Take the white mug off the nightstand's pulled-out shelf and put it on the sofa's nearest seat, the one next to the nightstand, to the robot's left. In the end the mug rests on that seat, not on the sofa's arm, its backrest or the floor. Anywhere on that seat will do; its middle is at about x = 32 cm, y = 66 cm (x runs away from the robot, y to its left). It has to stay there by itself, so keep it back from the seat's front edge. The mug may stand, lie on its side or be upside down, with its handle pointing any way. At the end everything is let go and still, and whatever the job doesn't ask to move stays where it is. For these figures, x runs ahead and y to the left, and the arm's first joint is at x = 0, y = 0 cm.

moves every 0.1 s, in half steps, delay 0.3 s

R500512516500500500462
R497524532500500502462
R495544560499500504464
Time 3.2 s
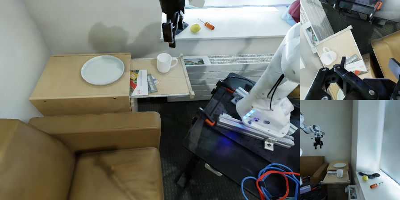C553 R528586383523597509464517408089e626497348

R496560584499500504474
R497578607499500506484
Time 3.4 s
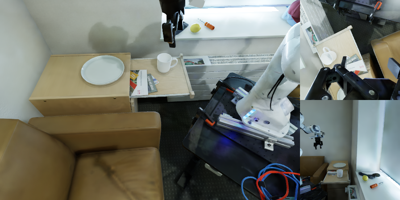C553 R527587383523597509464517408081e626497348

R497590621497498508494
R496600627497498510500
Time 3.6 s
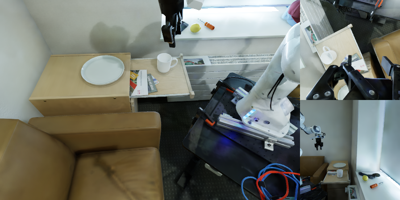C553 R527590387522597508463516409061e625496349

R495602629496498512500
R494606624496498512500
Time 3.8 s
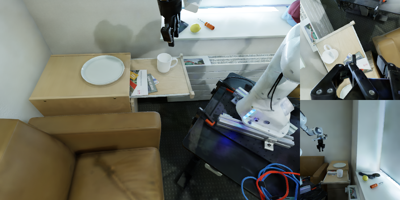C553 R526595394520598508462515409050e622496351

R494606622498498512500
R493610618498498512500
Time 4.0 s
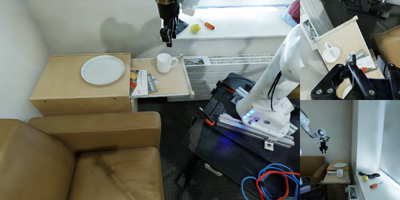C553 R526602404517598507461513409050e619496354

R493614616498498512500
R492620610497498510500
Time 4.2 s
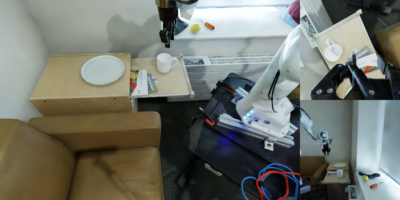C553 R525610413513599506460511409050e615496359

R492624608497496510500
R492628598499496508500
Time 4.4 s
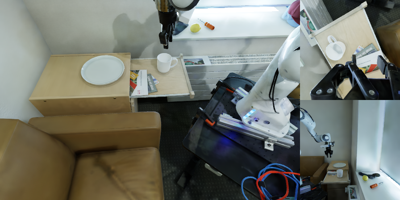C553 R525616419510599505460509409050e611497362

R489628591499498506500
R488618571
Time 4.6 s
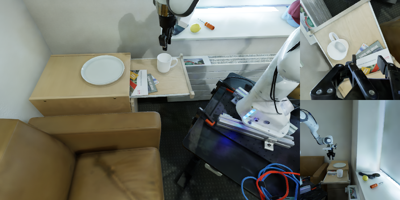C553 R525627429506600504459507409050e605499369

R488608557
R488584541
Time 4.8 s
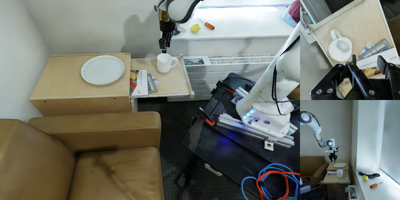C553 R525636436504600504459505409050e599501376

R490564529
R493536521
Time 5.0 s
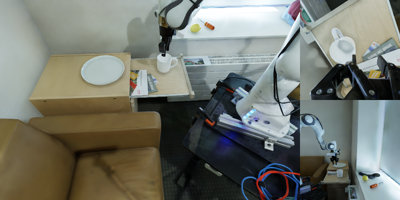C553 R524645440503600504458504409050e594505381

R495516518
R498504516
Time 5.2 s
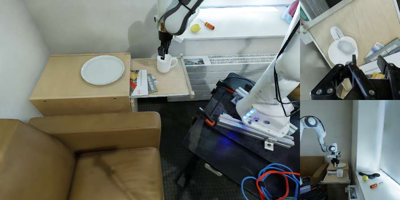C553 R524652442503600503458504409050e590508385

R500498514
R502498512
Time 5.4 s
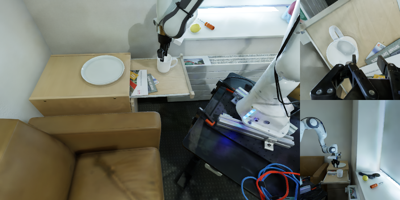C553 R523655442503600503459504409050e588510387

R503502507
R504502503
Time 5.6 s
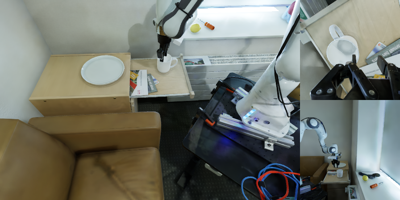C553 R523655443503600503459504409050e588510388

hold
hold
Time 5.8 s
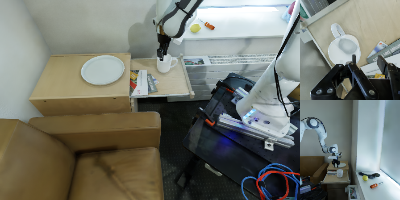C553 R523655444503600504459505409050e588510388

hold
hold
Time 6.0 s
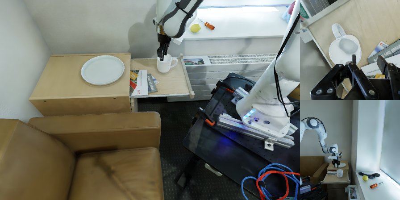C553 R523655444503600504460505409050e588510388

hold
R497514508
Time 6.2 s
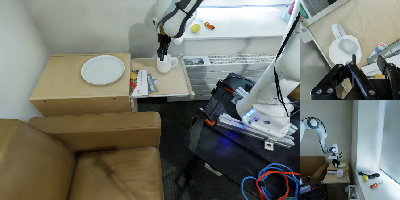C553 R523655444503600504460505409050e588510388

R495528518
R493550521
R493568523
R491574517
R492574511
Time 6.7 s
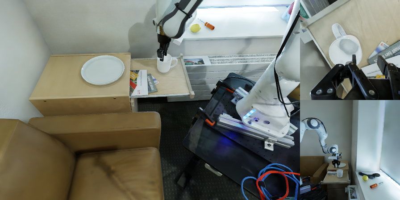C553 R523657445503600504460505409050e587511389

R491560507
R491548505
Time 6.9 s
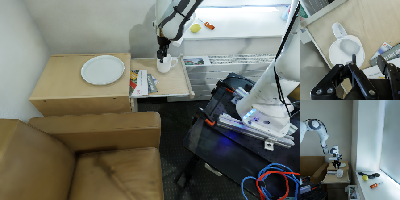C553 R523661447504600504460505409050e585514392

R491530505
R493520503
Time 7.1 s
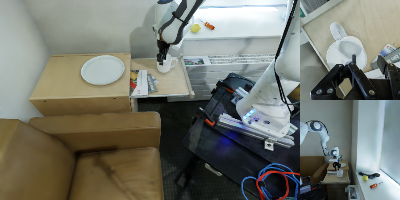C553 R523667447504600503460504408050e582517394

R493510503502500502460
R495504503502502502460
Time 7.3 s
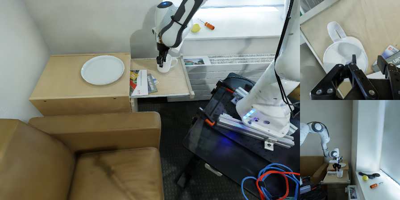C553 R523670447504600503460504408050e580519396

R496502501502502502460
R496500501502502502464
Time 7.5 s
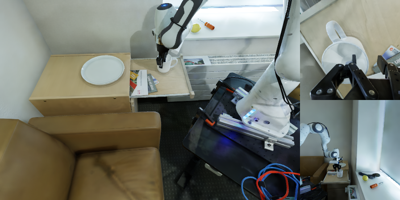C553 R523672447504600503461504408048e579520397

R496502501502502502473
R498502502502502502484
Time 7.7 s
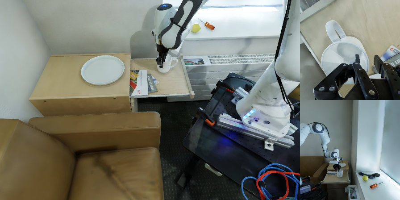C553 R522672448504600503461504408032e579520397

R498502500500502502493
R501502496500502500495
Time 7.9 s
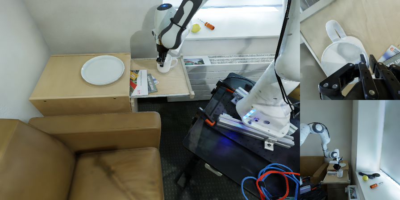C553 R522672448504600503461504408017e579520397

R501502496500502500495
R501502496500502500495
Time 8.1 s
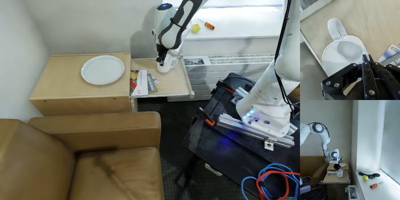C553 R522672448503600504460504408006e579520397

hold
hold
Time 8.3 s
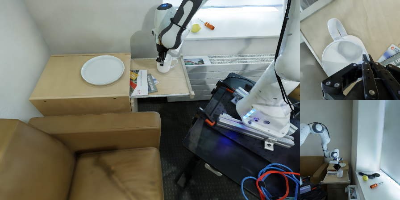C553 R522672448503600504460504408006e579520397

hold
R501502496
R501502496
R501502496
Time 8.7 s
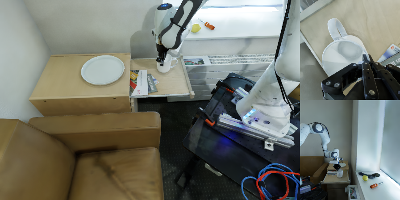C553 R522672448503600504460504408006e579520397

R501502496
R501480494
R499460492
R498422486
R495386477
R489342450500496500495
R485312425500492500495
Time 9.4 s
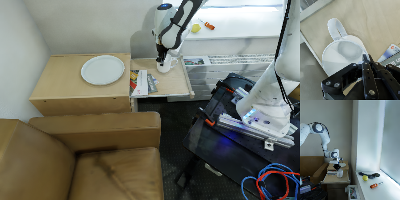C553 R522672448503600504460504409006e579520396

R477320383498490500495
R473342351498488500495
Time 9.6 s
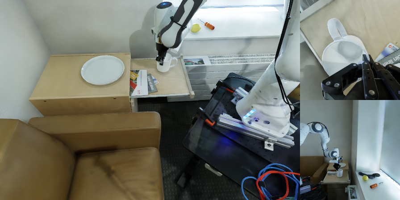C553 R521668447503600504460505408006e581518394

R471388324498486500495
R473426314500484500495
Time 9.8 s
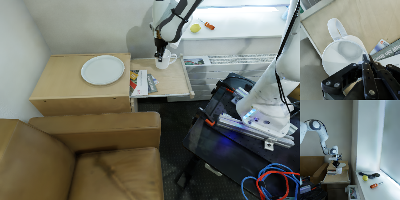C553 R518658443503600504462505408006e585512389

R473454312500482500495
R470466318500482498495
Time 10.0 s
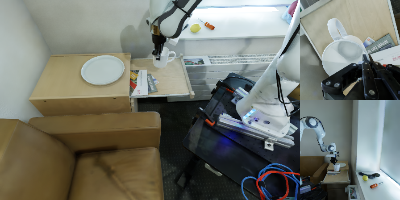C553 R514649432502600504465504406006e589507382

R465470327502480500495
R460468332502480500495
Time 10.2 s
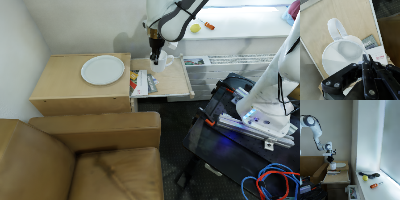C553 R512646421502600504468504405006e591505377

R457468336504478503495
R455468340504476503495
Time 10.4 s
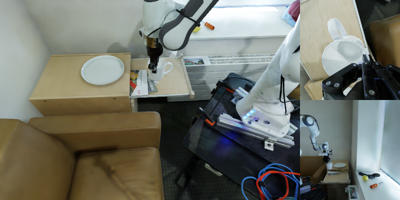C553 R508646402503600502474503403006e591504372

R451472339506476503495
R449476339506476503495
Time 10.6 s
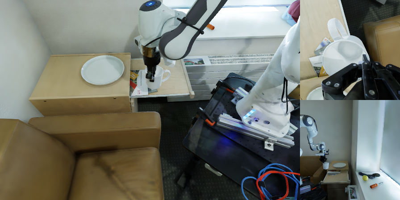C553 R505647388503600502479502402006e590503369

R441478338504476501495
R435482337504476501495
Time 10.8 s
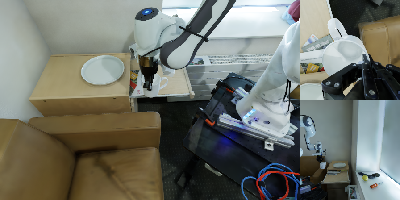C553 R502646374502600502485502401006e589503366

R431482338502476500495
R429484338504476499495
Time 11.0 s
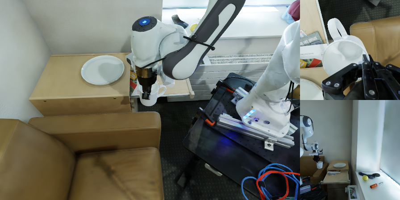C553 R500646361501600503491503400006e587504363

R429488338504476499495
R427492336504478499495
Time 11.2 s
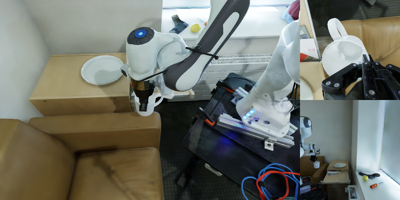C553 R496647347500600503498503400006e584505361

R427508336504478499495
R425520337504480499495
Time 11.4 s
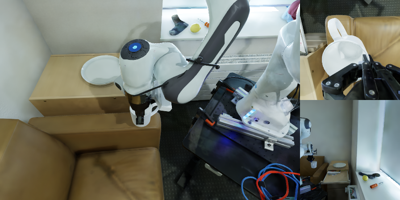C553 R493647334500600503504503400006e580507359

R425546346504480499495
R426566354502482498495
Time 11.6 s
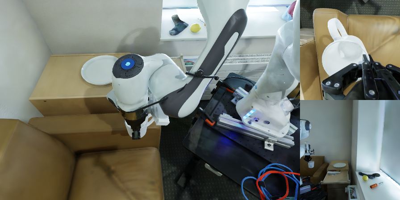C553 R489648321500600503510503401006e575511356

R429596375504484499495
R431616391504486499495
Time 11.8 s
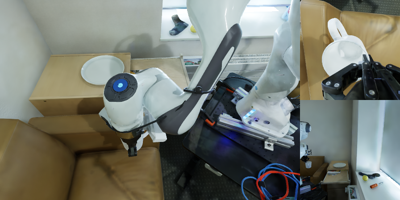C553 R486651308499600503516503401006e569515352

R435638418506488499495
R439650434506488501495
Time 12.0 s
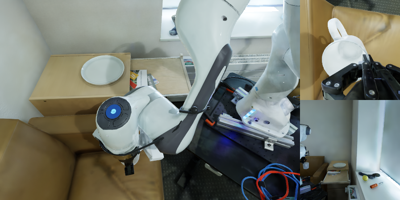C553 R483657295499600502521502402006e562522348

R444660457504492503495
R446664470503496505495
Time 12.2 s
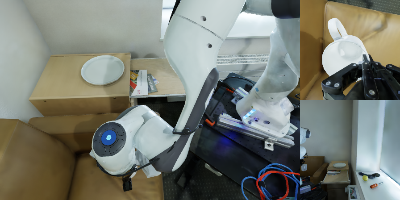C553 R481668287500600502524502403006e556531343

R450656485
R451644491503500507495
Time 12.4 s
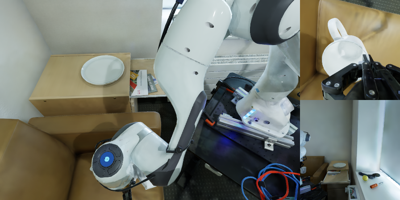C553 R480681282502600503527503404006e550542339

R453616493503500507495
R452594495501500506495
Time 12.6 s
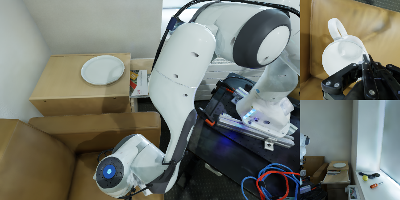C553 R480694280502600503528503404006e547552335

R452560495501500506495
R452536495503500507495
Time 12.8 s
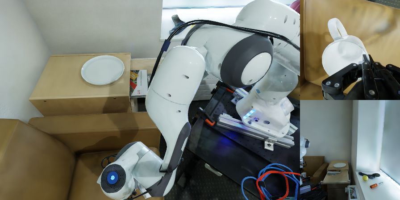C553 R480704280502600503528503404006e545560333

R454508497503498507495
R458490498503498507495
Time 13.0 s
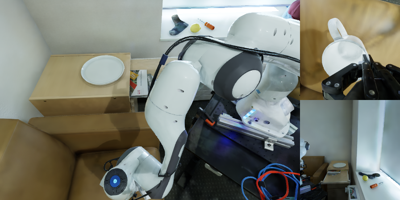C553 R480716279503600503528502404006e544571331

R462480498503496505495
R465474503503496505495
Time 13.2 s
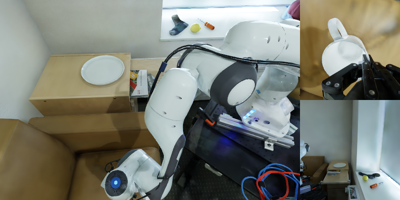C553 R479721279502600503527502404006e544575331

R469474504503496505495
R471476506504496503495
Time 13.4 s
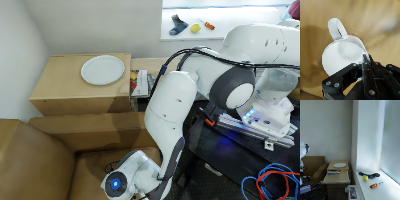C553 R478722279502600503527502404006e544577330

R477478507
R485484506
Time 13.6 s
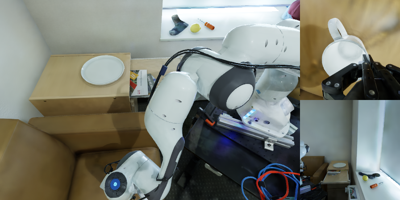C553 R477722278501600503527502404006e544578330

R495488505
R501494504
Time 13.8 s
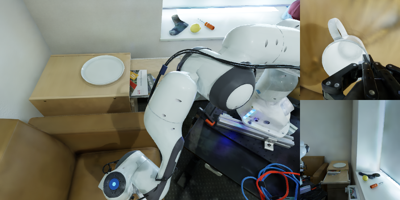C553 R476721278500600503527502404006e544578330

R506496503
R506496503
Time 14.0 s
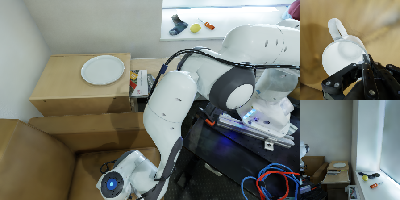C553 R473720279499600503528503404006e544578330

R504496503
R504496503
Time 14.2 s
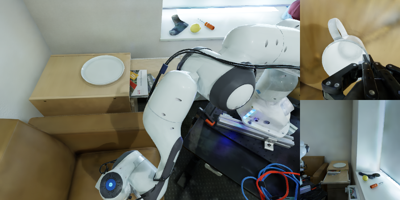C553 R473720279500600504529504404006e544578330

R504496503
R504502501
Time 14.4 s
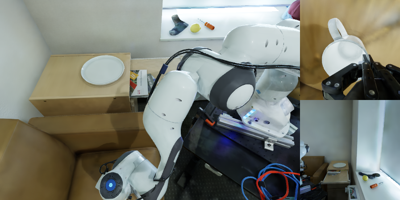C553 R473720279500600504529504404006e544578330

R504510501
R506514501
R504520501
R504526499
R502528498
R503532496
